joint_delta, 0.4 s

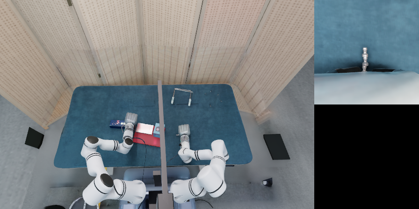R joints 44 -105 21 -89 -19 76 -80, 414 -206 4, 0 18 -98, 100 3 0, 21, tips -14 97 110, -34 121 134, -34 87 88, -48 86 75, -63 84 62. L joints -58 -95 -23 -88 10 66 53, 480 148 73, -4 -22 -97, 99 -17 0, 85, tips 12 82 130, 28 157 138, 35 91 91, 42 91 65, 60 93 55. Camera -105 12 1300, 52 -3 -85, -3 -100 1

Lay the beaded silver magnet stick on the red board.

R503497501505506496493492t501501498i500498499 L549547503512530428457498t500501500i500500500
